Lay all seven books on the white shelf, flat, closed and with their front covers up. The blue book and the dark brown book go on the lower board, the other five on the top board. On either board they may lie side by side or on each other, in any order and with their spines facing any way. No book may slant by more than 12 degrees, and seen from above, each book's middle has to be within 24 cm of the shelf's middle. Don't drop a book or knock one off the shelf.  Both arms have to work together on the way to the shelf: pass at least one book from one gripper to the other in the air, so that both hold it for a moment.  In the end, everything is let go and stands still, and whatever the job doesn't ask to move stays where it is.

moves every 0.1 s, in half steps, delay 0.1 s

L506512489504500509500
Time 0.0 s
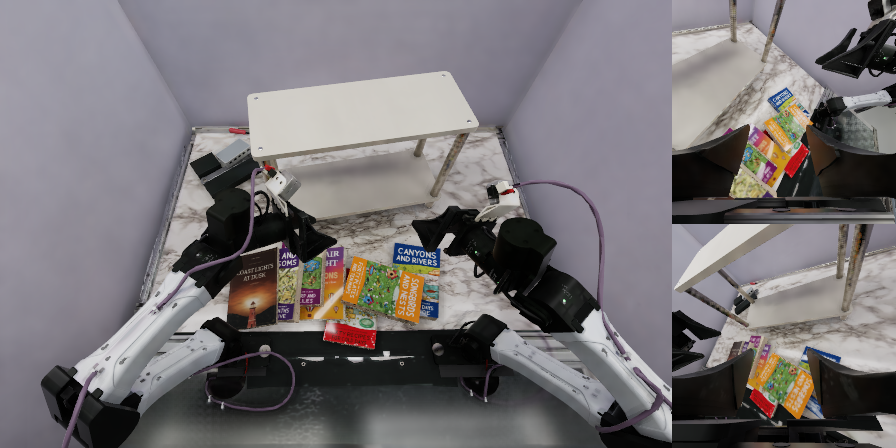C560 R552641335461527588588540527087 L496644332586522546551458424087

L514522480506500521500
L528548455515502545491
L535566440525502565491
L537574434543502584487
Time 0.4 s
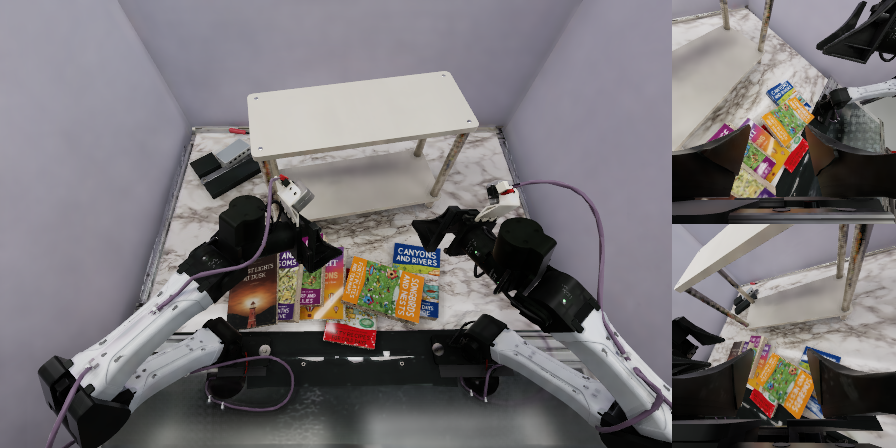C560 R552641335461527588588540527087 L501652324584535541552468421079

L530572444558500594493
L525568458576500597489
L520564469587504597493
L520558473603510595489
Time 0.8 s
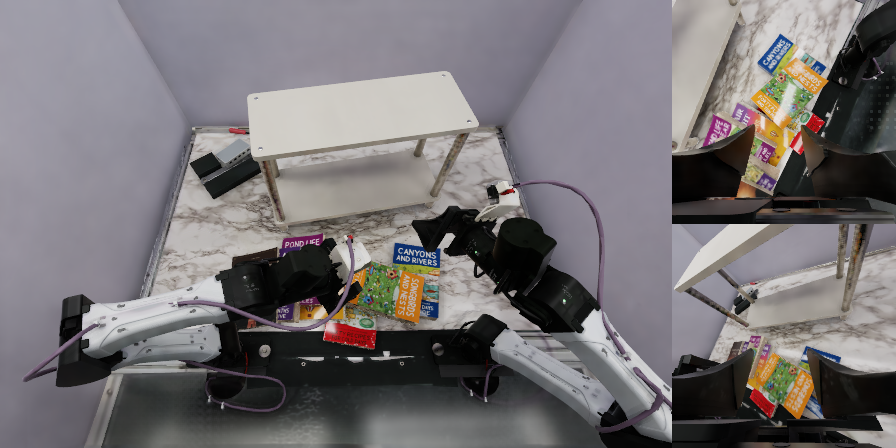C560 R552641335461527588588540527087 L509666309570558541545507411069

L524548474612516590493
L531538469623524581489
L538530466631530574493
L541520473620528556492
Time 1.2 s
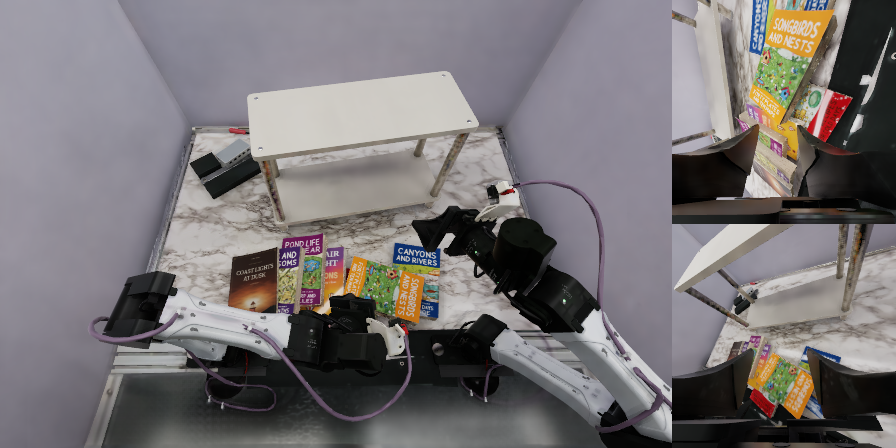C560 R552641335461527588588540527087 L514683298549563561509565425056

L543516479605526539500
L532514499573514517500
L520520512548504503500
L512512515528498496500
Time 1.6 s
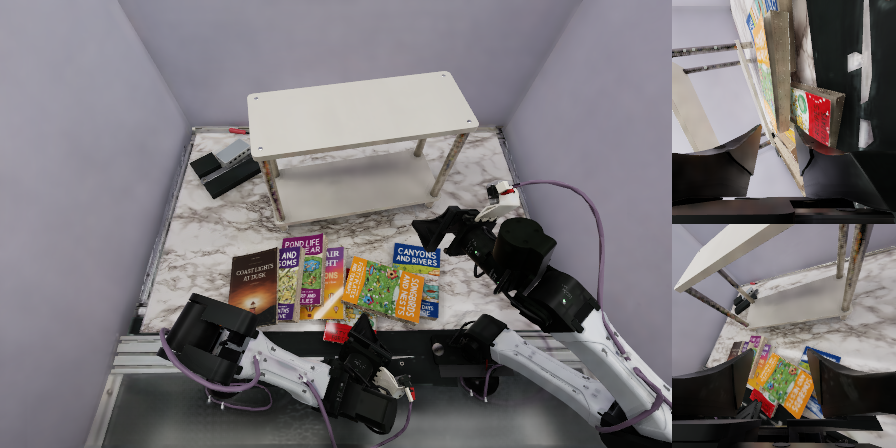C560 R552641335461527588588540527087 L519692292548544576477590462051

L513506512516496492500
L510496509512496491500
L505490509510496492500
L500490511509494495500
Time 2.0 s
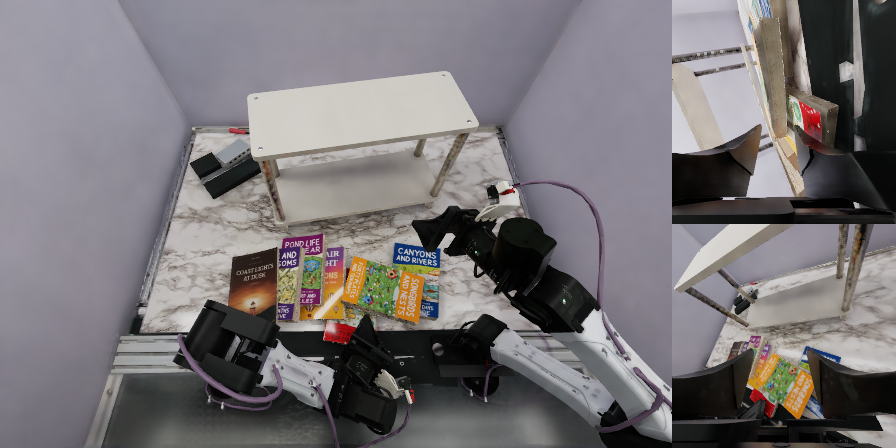C560 R552641335461527588588540527087 L521695293550539578478592468050

L497490510507494497500
L495490510508494499500
L495490510508494499500
L495492510507494497500
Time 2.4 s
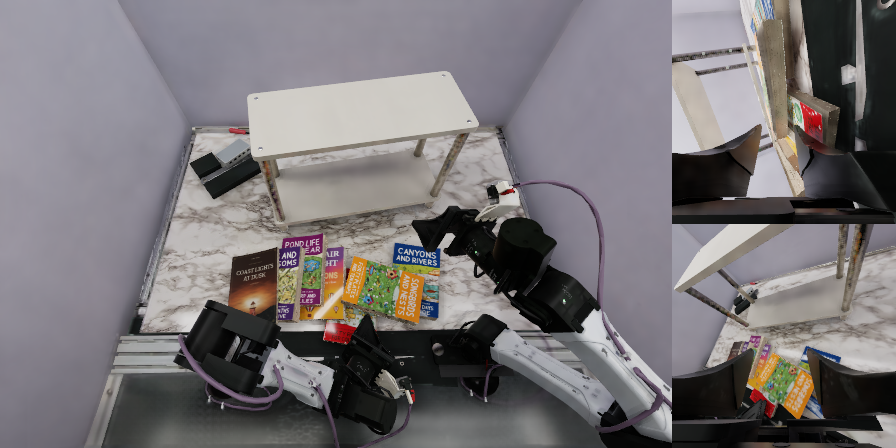C560 R552641335461527588588540527087 L521695293550537578480593469050

L498494507504496499500
L500496504
hold
hold
